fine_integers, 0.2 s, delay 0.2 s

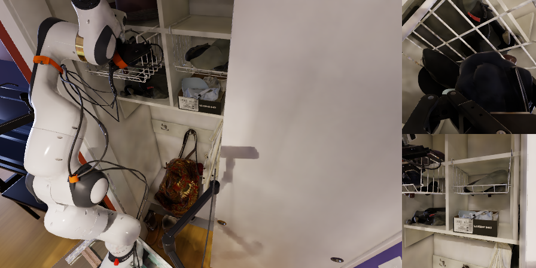R 434 231 270, 54 46 -71, -83 44 -34, 75. Camera -68 -495 575, 62 42 -66, 57 -82 0
43385,23080,26952,-13453,19384,1012,7513

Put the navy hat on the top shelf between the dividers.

43220,23386,27619,-13171,18928,1421,3451
